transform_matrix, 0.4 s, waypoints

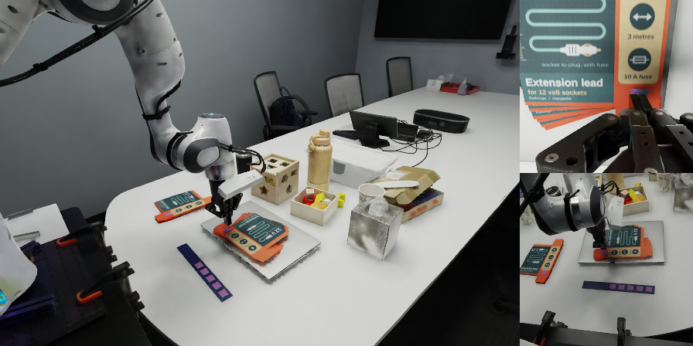R 550 23 73, 6 -2 -100, -100 -6 -6, 4. Camera 123 -661 629, 57 69 -44, 77 -64 -2
matrix: 0.055 -0.997 0.062 0.550 -0.998 -0.056 -0.015 0.023 0.019 -0.061 -0.998 0.073; gripper: 0.004

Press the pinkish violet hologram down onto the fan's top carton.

matrix: 0.052 -0.997 0.057 0.549 -0.998 -0.054 -0.021 0.021 0.024 -0.056 -0.998 0.061
